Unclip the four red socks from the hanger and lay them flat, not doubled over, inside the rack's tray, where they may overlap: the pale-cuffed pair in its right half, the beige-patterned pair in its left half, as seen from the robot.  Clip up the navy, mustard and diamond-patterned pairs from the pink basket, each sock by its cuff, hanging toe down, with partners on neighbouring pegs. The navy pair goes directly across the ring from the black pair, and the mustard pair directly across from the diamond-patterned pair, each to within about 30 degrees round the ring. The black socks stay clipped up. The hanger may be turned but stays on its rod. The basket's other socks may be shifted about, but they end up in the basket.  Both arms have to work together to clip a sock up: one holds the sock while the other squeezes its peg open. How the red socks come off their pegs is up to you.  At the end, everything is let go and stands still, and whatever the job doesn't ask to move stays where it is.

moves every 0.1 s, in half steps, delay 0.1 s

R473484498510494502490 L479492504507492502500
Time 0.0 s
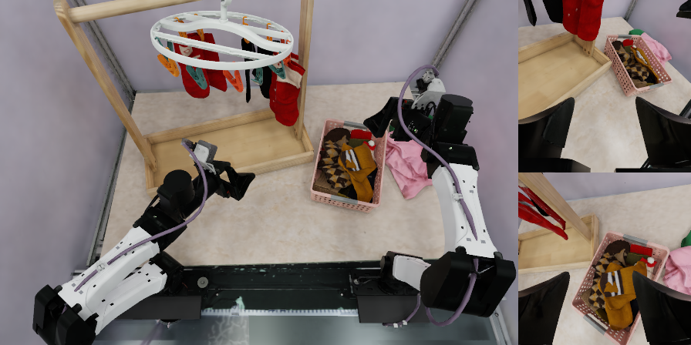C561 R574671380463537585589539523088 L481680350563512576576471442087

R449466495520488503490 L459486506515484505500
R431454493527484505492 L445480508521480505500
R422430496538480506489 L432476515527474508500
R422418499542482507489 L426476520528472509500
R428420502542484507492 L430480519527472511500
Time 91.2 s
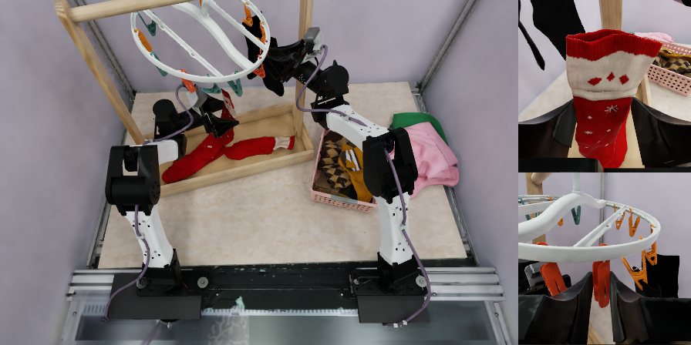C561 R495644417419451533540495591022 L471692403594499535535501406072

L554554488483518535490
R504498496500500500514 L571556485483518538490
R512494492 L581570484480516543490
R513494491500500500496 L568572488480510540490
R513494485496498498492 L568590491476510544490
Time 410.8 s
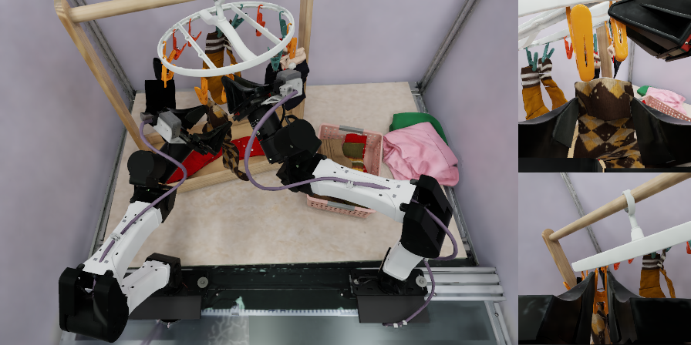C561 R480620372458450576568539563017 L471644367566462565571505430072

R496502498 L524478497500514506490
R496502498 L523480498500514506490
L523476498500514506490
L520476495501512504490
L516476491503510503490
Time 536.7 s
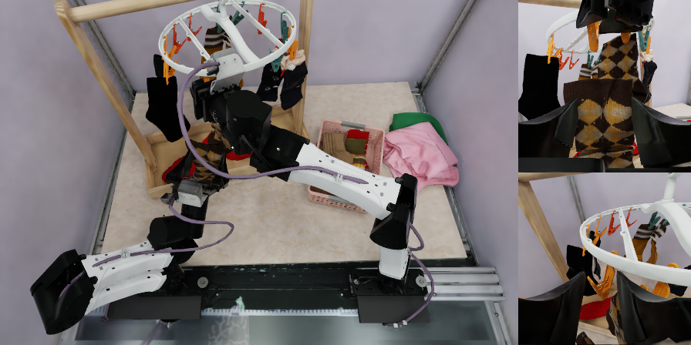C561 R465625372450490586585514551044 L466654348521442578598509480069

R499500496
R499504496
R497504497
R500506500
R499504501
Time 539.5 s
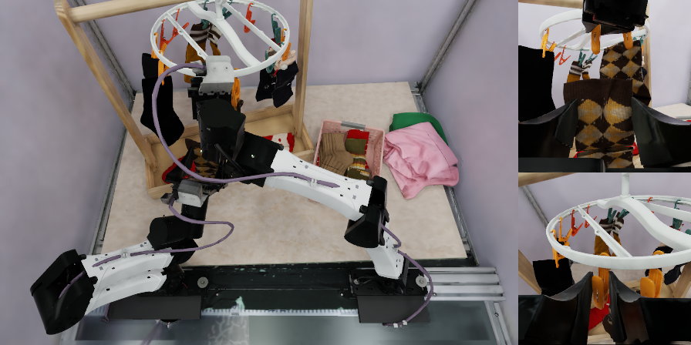C561 R467626374481491598596519520022 L466654348521442578598509480069

R497490500
R497492500
R497494500
R499494501
R499496501
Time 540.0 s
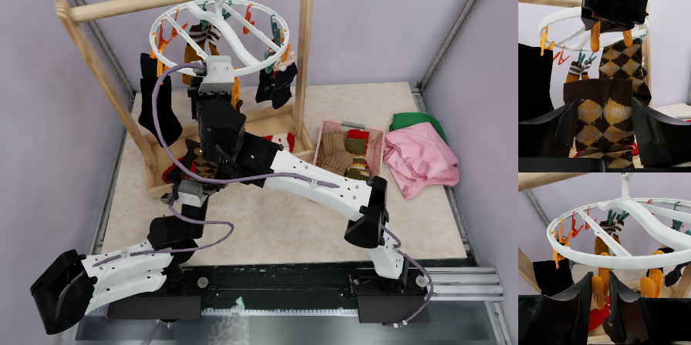C561 R467626374481490598596520520022 L466654348521442578598509480069

hold
hold
hold
hold
hold
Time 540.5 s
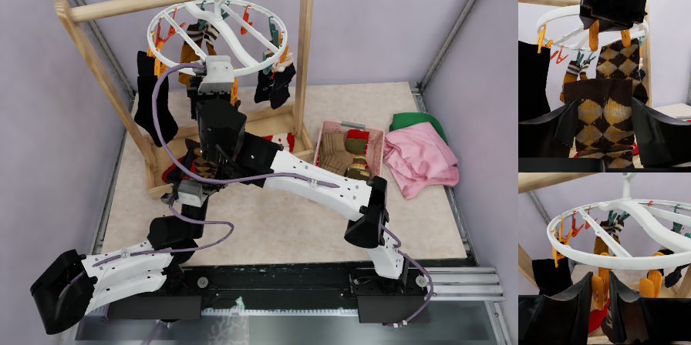C561 R466625373480490597595521522022 L466654348521442578598509480069

R504500502
R504500502
hold
hold
hold
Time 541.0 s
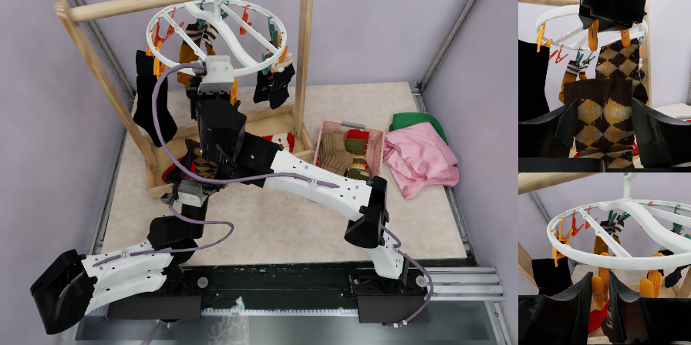C561 R466625373480490597595521522022 L466654348521442578598509480069

hold
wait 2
L499492523
L496484545499498499490
L497476561
L507466557500504497490
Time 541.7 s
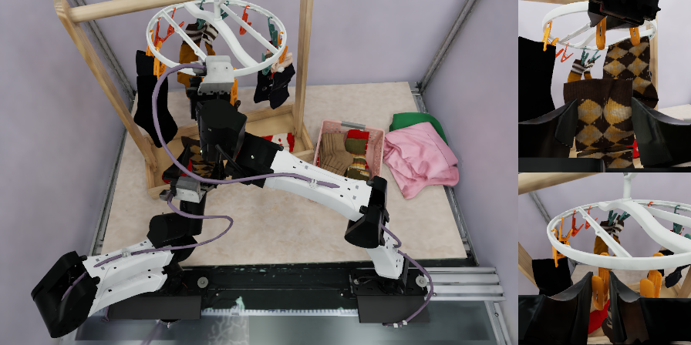C561 R466625373480490597595521522022 L462653354516442580599508486069

L515468546500510497490
L519474526501512499490
L515472519503512497490
L515474519503510497490
L513474520503508497490
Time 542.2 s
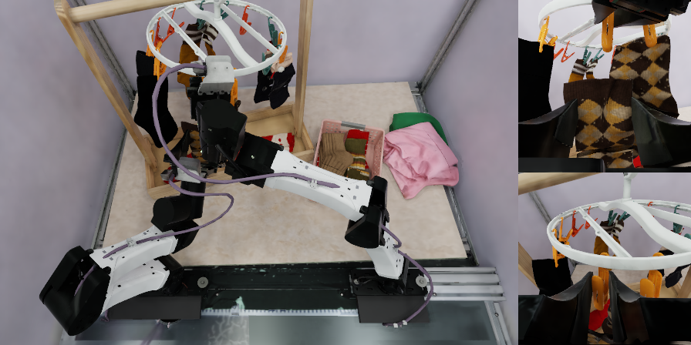C561 R466625373480490597595521522022 L462652361517444581599508485069

L513474520503506497490
L511474517503506497490
L509472516503506497490
L508472517503506497490
L509474513503506497490
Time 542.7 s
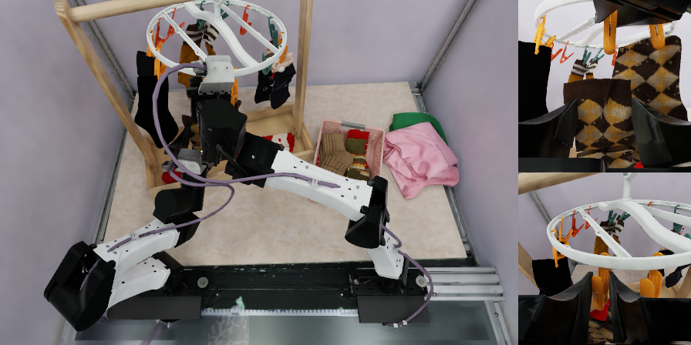C561 R466625373479490597595521522022 L462650365517445582599508485069

L511478509503506497490
L511482503503506497490
L510480499503506497490
L510478499504506499490
L508478500504506499490
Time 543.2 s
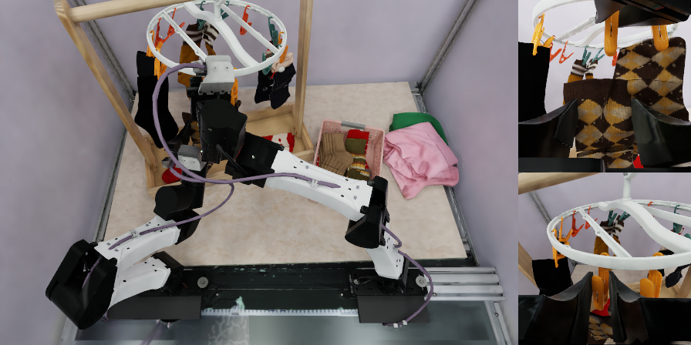C561 R466625373479490597595521522022 L463650366517445582599508485069

L507480499506506497490
L503486497
L501494499
L499496499
L499496499
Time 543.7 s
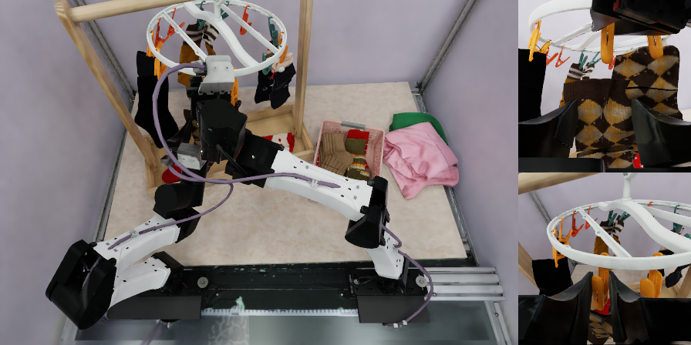C561 R466625373479490597595521522022 L464648366519444581598507482069

L499496499
L499496499
hold
L499496499
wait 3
L497492500
L496484501
L496480501
